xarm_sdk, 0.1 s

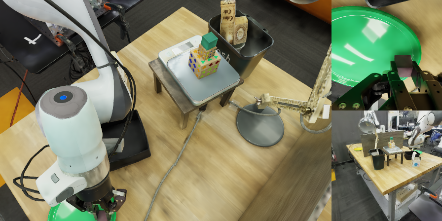R 732 -413 32, 30 -34 -89, 75 66 0, 25. Camera 852 -312 618, -30 34 -89, 75 66 0
arm.set_servo_cartesian([731.6, -413.0, 31.9, -179.9, 26.9, 131.7])
arm.set_gripper_position(243)

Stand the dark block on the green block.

arm.set_servo_cartesian([723.3, -390.0, 77.6, -179.8, 27.0, 133.0])
arm.set_gripper_position(3)
